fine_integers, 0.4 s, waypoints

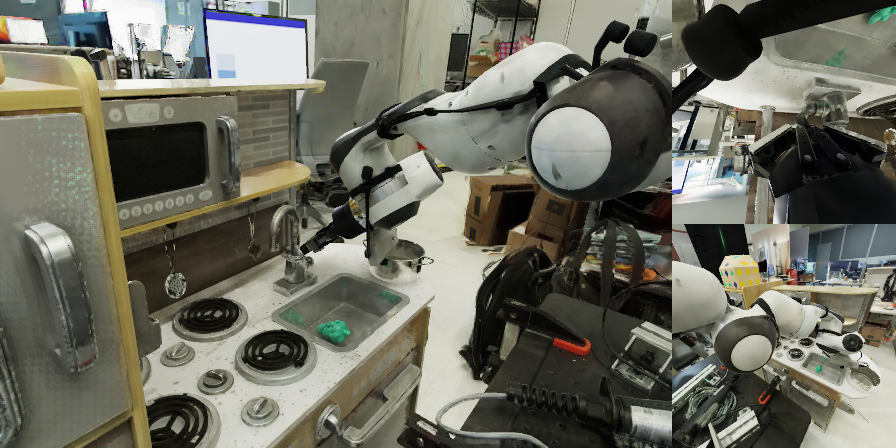R 838 -243 133, 74 19 -65, -26 96 -2, 0. Camera 235 408 533, 58 -73 -36, -77 -64 4
83815,-24275,13338,-3114,22619,1178,41

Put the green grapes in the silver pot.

84016,-24179,15510,-3211,22673,1149,29
